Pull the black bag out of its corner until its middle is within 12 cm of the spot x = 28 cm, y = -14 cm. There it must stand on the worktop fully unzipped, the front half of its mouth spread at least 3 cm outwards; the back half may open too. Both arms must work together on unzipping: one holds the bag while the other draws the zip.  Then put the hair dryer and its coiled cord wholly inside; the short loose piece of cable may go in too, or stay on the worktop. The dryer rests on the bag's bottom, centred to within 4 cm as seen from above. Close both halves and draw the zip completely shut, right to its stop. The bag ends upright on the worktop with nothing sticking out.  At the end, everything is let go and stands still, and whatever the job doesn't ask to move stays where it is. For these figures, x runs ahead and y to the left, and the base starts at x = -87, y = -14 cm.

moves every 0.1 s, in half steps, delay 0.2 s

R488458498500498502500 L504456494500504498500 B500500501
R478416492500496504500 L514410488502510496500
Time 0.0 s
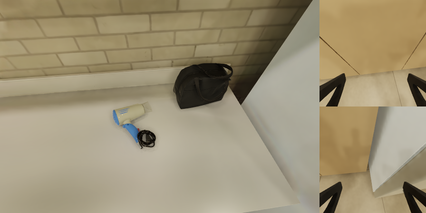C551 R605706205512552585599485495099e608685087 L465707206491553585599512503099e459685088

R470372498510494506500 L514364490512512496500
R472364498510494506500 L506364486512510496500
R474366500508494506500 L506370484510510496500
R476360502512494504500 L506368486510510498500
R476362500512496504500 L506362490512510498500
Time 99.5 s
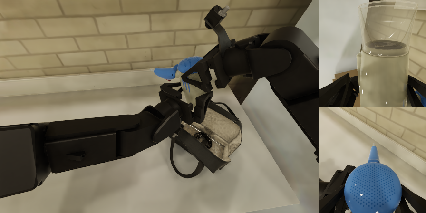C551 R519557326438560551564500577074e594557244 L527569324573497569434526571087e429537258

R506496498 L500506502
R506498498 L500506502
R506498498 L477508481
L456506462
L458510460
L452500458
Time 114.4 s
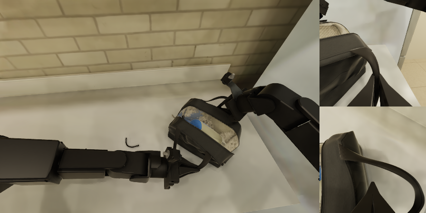C551 R553602331462581545576500565000e603566238 L529611281599517500500498400007e411571274

R483512481 L511474517
R487512483 L509474516
R487510483 L511474517
R485510481 L513472519
R485510479 L513472519
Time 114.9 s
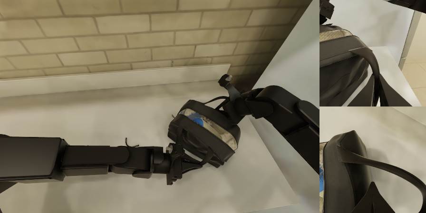C551 R550602328462581545575499566000e603566237 L531609283599516500500498400007e413570275

R485510479 L511474517
R485510481 L509478512
R489512485e504512500 L505482510
R491514488e504512502 L505484510
R489514489 L505484510
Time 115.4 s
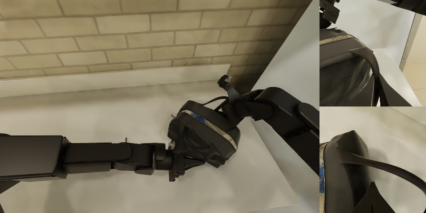C551 R548601326462581545576499565000e604565236 L532607285599516500500498400007e414570275

R492518492 L503486510
R492518492 L502488506
R494518492 L502490502
R496514496 L502494500
R498512496 L502496498
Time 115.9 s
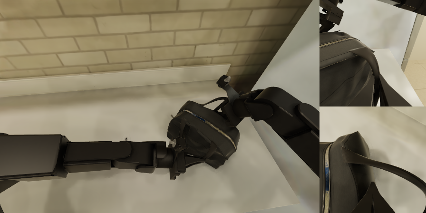C551 R547600325461581545575499566000e604566236 L533606286599516501501499400007e415568274

R500512498 L502496496
R500512498 L500498498
R500512498 L500498496
R500512498
R500512498
R500512498
R500512498
R500512498
R500512498
R500512498 L502504498500500500515
R502512500 L504510496500500500515
R502512500 L506516494498500500512
R500510500 L506526492
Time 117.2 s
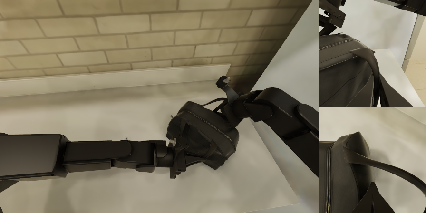C551 R547601325461581544575499566000e604566236 L533605287599516502502500400013e415568274

R502510500 L504530494
R500510500 L500530494
R502510500 L498528496
R502510500 L496526498496500502481
R500510500 L496526498496500502481
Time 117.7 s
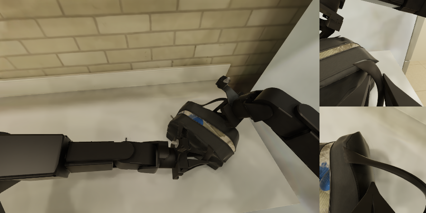C551 R547601325461581544575499566000e604566236 L534604286599515502502501400019e416568274

R502510500 L496526500496500504488
R502510500 L496522502498500504488
R502510500 L496520502498500504488
R500510500 L498518502
R500510500 L498518502
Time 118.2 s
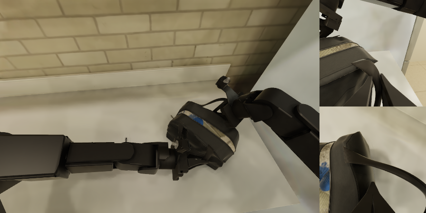C551 R547601325461581544575500567000e604566236 L535605286599514502501501400012e416568274

R500510500 L498518502
R500510500 L498518502
R500510500 L498518502
R500510500 L498518502
R500510500 L498518502
R500510500 L498518502
R500510500 L498516502
R500510500 L498516502
R500510500 L498518502
R500510500 L498518502
R500510500 L498516502
R500510500 L500512506498490504490
R500510500 L502508508496482504490
R500508500 L504502508494480504490
R498508500 L505494512496480504490
R498510500 L507488514498480504490
R498510500 L509484517500478504491
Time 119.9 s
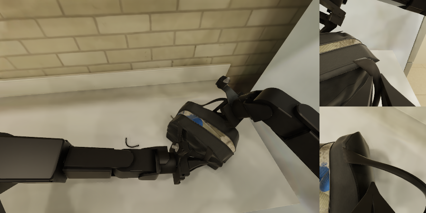C551 R547601325461581544575500567000e604567236 L534606285598516510511497401011e416568274

R498510500 L511482519502478502491
R498510498 L511478521502478502491
R496510498 L507482518502484500491
R496510498 L505484518504492498492
R496510498 L503486518
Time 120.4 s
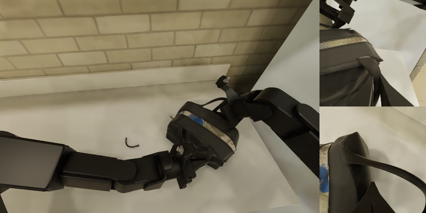C551 R547601326461581545575499566000e604567236 L535605286595520525527494404009e418566274

R496510498 L503486518
R496510498 L503486518
R496510498 L503486518
R496510498 L503486518
R496510498 L503486518
R496510498 L503486518
R496510498 L503486518
R496510498 L503486518
R496510498 L503486518
R496510498 L503486518
R496510498 L500494508502498500492
R496510498 L498502498500500500492
R496510498 L498502498500500500524
R496510498 L498500498500500500524
R496510498 L498496500500500500520
R496510498
R498510498
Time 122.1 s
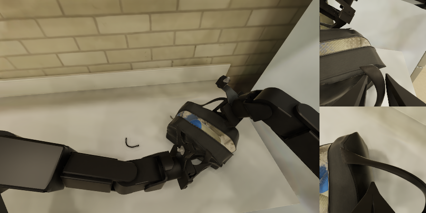C551 R547601326461581545575499566000e604567236 L535605286594521526528494404030e419565274

R496510498
R496510498
R498510498 L490504495506508496500
R498510498 L482512491513516491500
R498510498 L482514501508508494500
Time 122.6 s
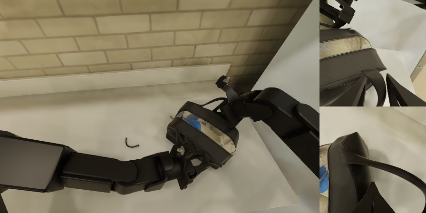C551 R547601325461581545575499566000e604567236 L535605285595520525526495404031e419565274

R500506502 L484520507504506496500
R502506502 L488524499508510494500
R502506502 L484530507506508494500
R502504502 L485530513504506494500
R502504502 L489530517506506494500
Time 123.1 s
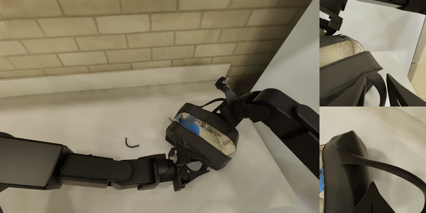C551 R547602325461581544574499567000e604567236 L533606282598512514514505401032e416567274

R502504502 L489530519506506496500
R502504502 L489532521504504498500
R502504502 L491530524
R502502502 L493526522
R502502502 L493524522498494502500
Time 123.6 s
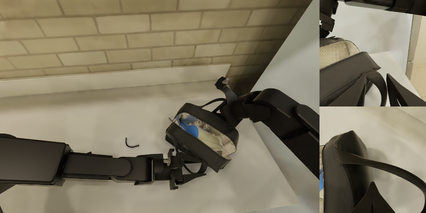C551 R547602325461581544574499567000e604567236 L532608281600505505504511401032e415570275

R502502502 L493524524498494502500
R502502502 L493524522498494502500
L493524524498494504500
L493522522498494504500
L493522524498494504500
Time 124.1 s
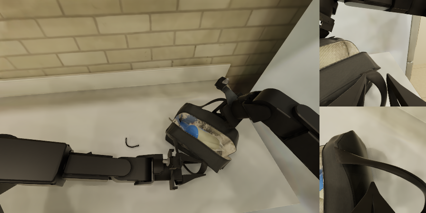C551 R547602325461581544574499567000e604567236 L532608281600504504504511401032e415571275

L495522524498494504500
L495522522498494504500
L493522524498494504500
L495522524498494504500
L495522524498494504500
L495522524498494504500
L494512506498496502500
L495504490498500502500
L493512478494498506500
L494518468490496507500
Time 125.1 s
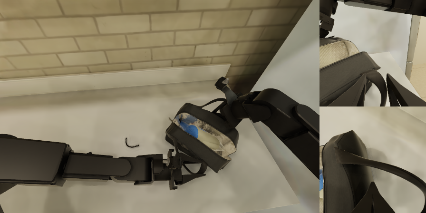C551 R547602325461581544574499567000e604567236 L532609280600505504504511401032e415571275

L494522462490498507500
L496522456490500507500
L496518462492502506500
L494520464494504504500
L492522468494502504500
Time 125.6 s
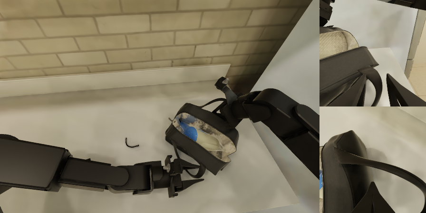C551 R547602325461581544574499567000e604567236 L530612278599511510510506401032e414571275

L490524469492502504500
L493518476494504504500
L491516479494502502500
L491514485494500502500
L489518481494502504500
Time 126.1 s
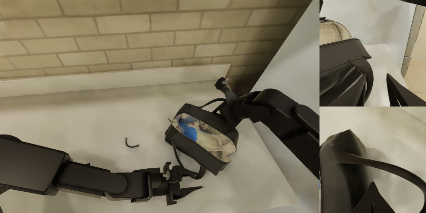C551 R547602325462581543575500567000e604567236 L529615274599514510510504401032e414572275

L489520481494502504500
L489518481494500502500
L493514484
L495510484
L497508486
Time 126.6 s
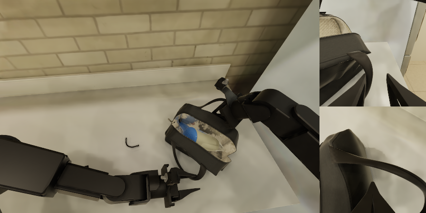C551 R547602325462582543575500567000e604567236 L528617273598515511511502401032e413572275

L497508486
L497508486
L497506488
L499504490
R500494500 L500504492
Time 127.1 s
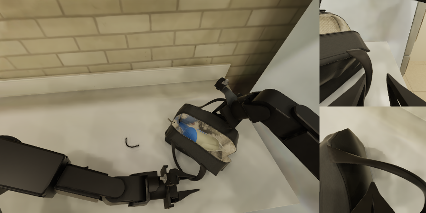C551 R547603325462582543575500567000e604567236 L527618272598515511511501401032e413573275

R498492500 L500504496
R498492500
R500492500
R500492500
R500494500
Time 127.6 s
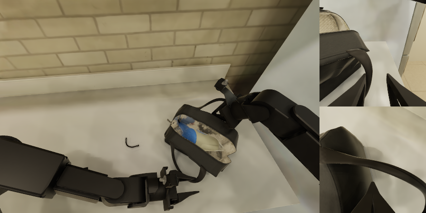C551 R547603325462582543575500566000e604567236 L527618271598515510511500401032e413573275

hold
L500502506
L501502512
L501500516
L505500522502498494500
L509498524503498490500
L509502523504496492500
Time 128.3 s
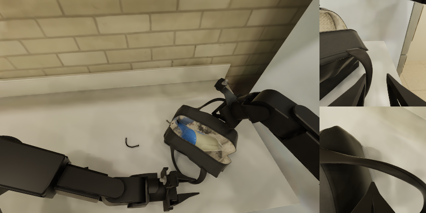C551 R547603325462582543575500566000e604567236 L527618271599515508509499400032e413574275

L505500518504496496500
L503496514
L503494514504498498468
L503494514504498498468
L503496512504498498482
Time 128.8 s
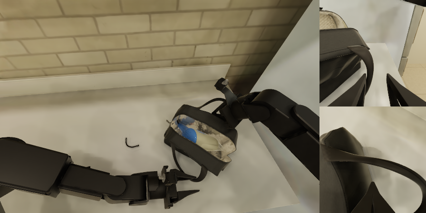C551 R547603325462582543575500567000e604567236 L528619273599511509509498400025e413576276

L504496506502498500492
L504496504502500500492
L504496502502500500492
L504496504
L502496502
L502496502
L502496502
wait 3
L498502500500500500524
L496502498500500500524
L496500498500500498520
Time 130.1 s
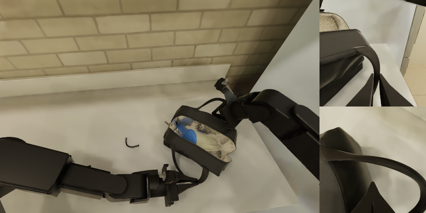C551 R547603325462582543575500567000e604567236 L528619274599511510510500400010e413576276

L496498496
L502500496498498502500
L508500496498494504500
L510500493498496504500
L513496487498498502500
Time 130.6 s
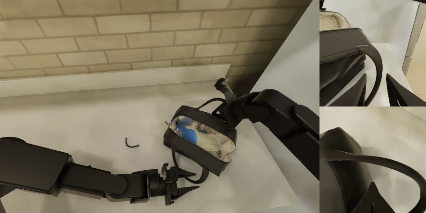C551 R547603325462582543575500567000e604567236 L528620275598513513513500401031e414576276

L511494491498494502500
L511492489500496502500
L505490484
L501488488
L498490492
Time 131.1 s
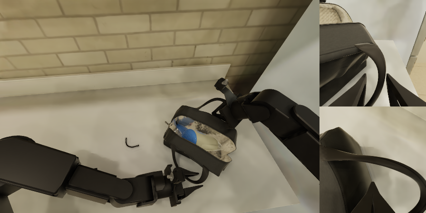C551 R547603325462582543575500567000e604567236 L531621275597517518518500402031e418576277

L498490492
L498490492
L498490492
L498492494
L496496498
hold
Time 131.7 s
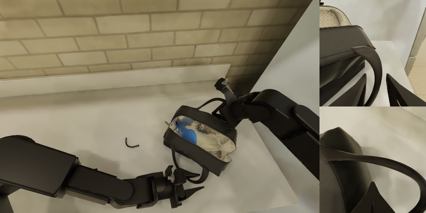C551 R547603325462582543575500567000e604567236 L532620274597516517518500402031e418575277

hold
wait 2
L498504500502500498500
L498510502506500496500
L496518500508500496500
L496528500506500498500
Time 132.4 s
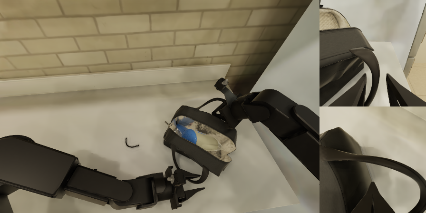C551 R547603325462582543575500567000e604567236 L532620274597515517517500401031e418575277

L496528498
L496526498
L496522500498500502469
L498522498498500502469
L498522498498500502482
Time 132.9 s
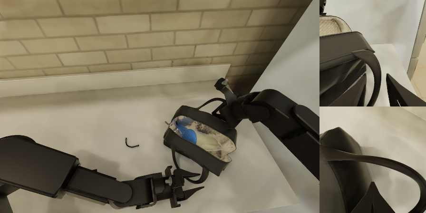C551 R547603325462582543575500567000e604567236 L531619274598511518517506402025e419575277

L498522498498500502492
L496520500498500502492
L498520500496500502492
L498518500
L498516500
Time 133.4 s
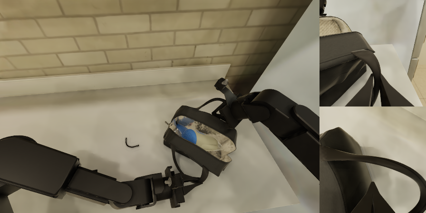C551 R547603325462582543575500567000e604567236 L531619274598509518517507402009e418576277

L498516500
L498516500
L498518500
L498516500
L498516500
L498516500
L498516500
L498516500
L498518500
L498516500
L498516500
R504502508 L488512503496506504492
R505502516 L477506509496514504492
R509502525 L471498516498514506491
R506504528 L470490528500510506491
R503506520 L478478539502506506491
R501510512 L485466549502502506491
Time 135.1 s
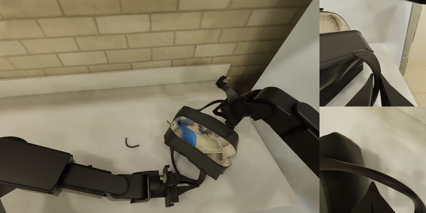C551 R548602327461581544574499567000e604567237 L528619272599511505505502400010e414575276

R500514506 L495456556500496504491
R498514504 L501448558502492502491
R498514504 L509444559504490500492
R498512504 L517438553504490500492
R498510504 L522438545504490498492
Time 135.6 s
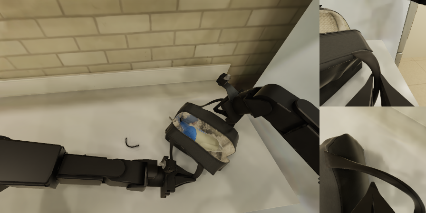C551 R548601328462581544575499567000e603566238 L526617277598518499500496400009e412571274

R498504502 L526442539506492496492
L526448531506496496492
L522452529506496498492
L519462525506496498492
R498502498 L517466523506496498492
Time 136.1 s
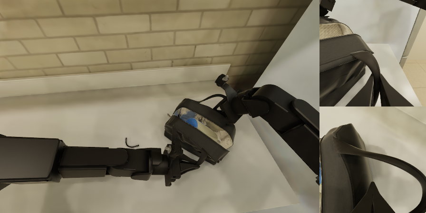C551 R548602329462582543575500567000e602566239 L530611284598520503505494400009e413568274

R496502496 L515468523506496498492
R494502494 L517468523506496500492
R494502494 L515468521506498500492
R491502489 L513470517506498498492
R489502485 L509474513506498498492
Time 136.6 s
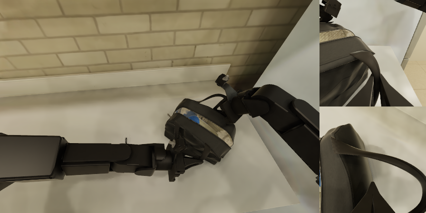C551 R548602329462582543575500566000e602566239 L532608287598520505506493400009e415566274

R489502487 L508476508506498498492
R491500487 L508478508506498498492
R493500488 L508478506
R493500488 L508476506
R493500488 L506480506
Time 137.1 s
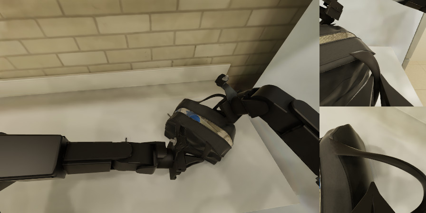C551 R548602329463582544576500565000e603566239 L532608288598520505506494400009e416566274

R493500490 L504484504
R494502492 L502488500
R496502496 L502490498
R498502496 L502492498
R498502496 L502492498
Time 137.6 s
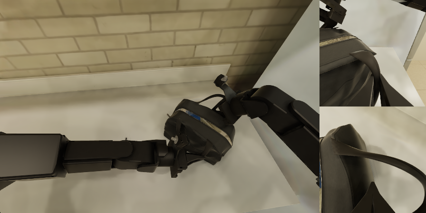C551 R547602328462582544575500566000e603566238 L533606289598520506507495400009e416565273

R498504498 L502492498
R498504498 L502494498
R500504498 L502494498
R500504498 L502494498
L502494498
R500504500 L502496498
R500504500 L502496498
R502504500 L502496498
R502504500
R502504500 L502494502498500502492
R502504500 L504490504494500504492
R502504500 L506490508494500506492
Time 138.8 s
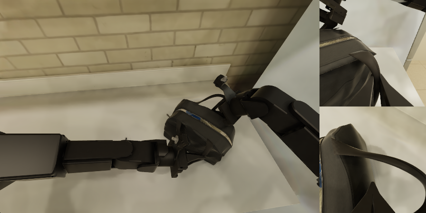C551 R546602327462582544575499567000e603566238 L533606289598520506507496400009e416565273

R504504502 L505490510496500506492
R502504502 L504494506
R502504502 L502496504
R502504500 L500498504
R502504500 L500498504
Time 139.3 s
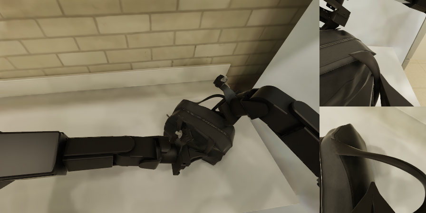C551 R546602327462582543574499567000e603566238 L534604290597525505508491401009e418563273

R502504502 L500498504
R502504500 L500498504
R502504500
R502504500
R502504500
hold
R502504500
R502504500
R502504500
R507484512498494500500
R513464525496488498500
R515426527494494496500
R507396518494498492500 L496508504
R487384511497496490500 L494516502
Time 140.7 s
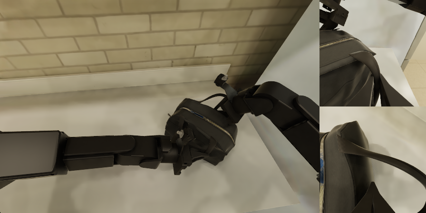C551 R547601327460583538570500572000e602566239 L535603289597524504507492401009e418562272

R469384510499494490500 L496516498
R443428513499494490500 L496516498
R429460514496496492500 L498516496
R425476510495494490500e436454531 L498516498
R449476509498496494500e451458516 L498514496
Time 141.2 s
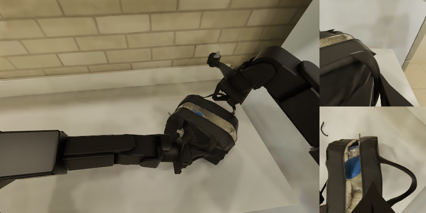C551 R541585328469592525565501576000e591555246 L535602290597523505507493401009e418562272

R455482516498500492524 L498512498
R449486521496500492524 L498508496
R435494525495498488518 L498508498
R426508530493498488500 L498508498
R436524535491502490500 L500506498
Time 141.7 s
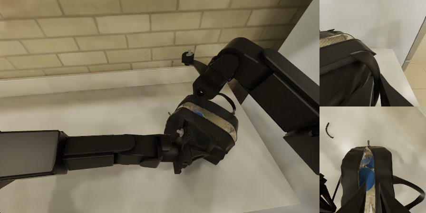C551 R527585330477596518562500578022e578549254 L535602290597523505507493401009e418562272

R446532541491504490500e418498546 L498506498
R467512528496504496500e443494525 L500506498
R475518525498504492500 L500506500
R477530523494504492500 L500504500
R470546528493504490500
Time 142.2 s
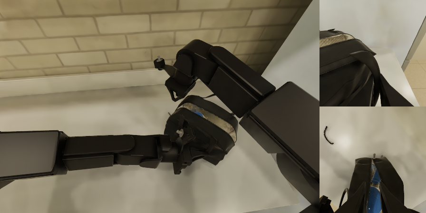C551 R513593335488599509561500580023e560548264 L535602289597524505507492401009e418562272

R473530519496500494500
R485518511498500496500
R499514512500504496500
R501516514500504496500
R493522510498502496500
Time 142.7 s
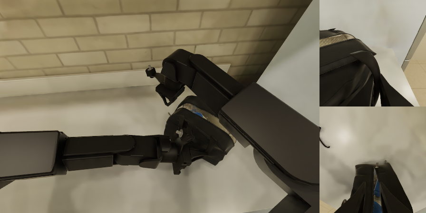C551 R509603338494600503561501579023e552551269 L535603289597524505507492401009e418562272

R489516509498502496500
R491506510
R495502512
R497502510502502498500
R495504510
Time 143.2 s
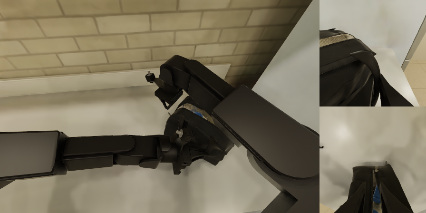C551 R508609338498600500561501579023e550554271 L535603289597524505507492401009e418562272

R491506510500502498500
R493498510
R493494510
R495488510
R496488508
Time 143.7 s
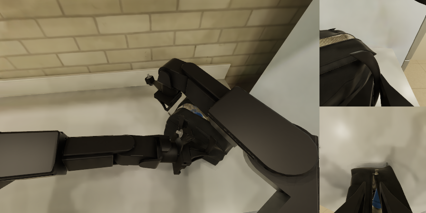C551 R508612339500600499561501579023e549555273 L535603289597524505507492401009e418562272

R496488508
R496488508
R496488506
R496492504
R498494502
R498494502
